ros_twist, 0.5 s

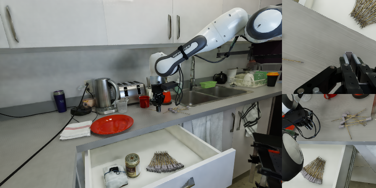R 702 -34 70, -2 3 -100, 20 98 2, 11. Camera 368 707 383, 51 -83 -24, -86 -51 -7

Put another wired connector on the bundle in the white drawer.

twist: {linear: {x: -0.119, y: 0.272, z: -0.009}, angular: {x: 0.03, y: 0.04, z: -1.05}}
gripper: {position: 0.000}
